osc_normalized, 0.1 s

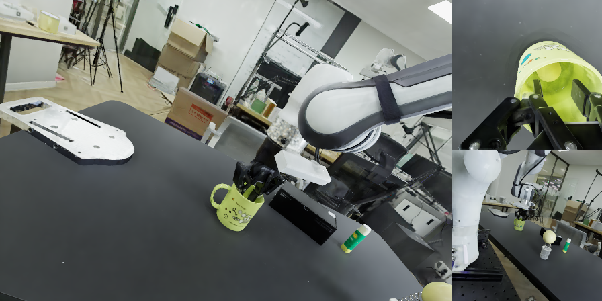R 506 390 72, 0 0 -100, -57 82 0, 36. Camera 12 474 343, 93 3 -36, 21 -85 48

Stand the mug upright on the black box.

[0.001, 0.000, 0.015, 0.000, 0.000, 0.000, 0.17]
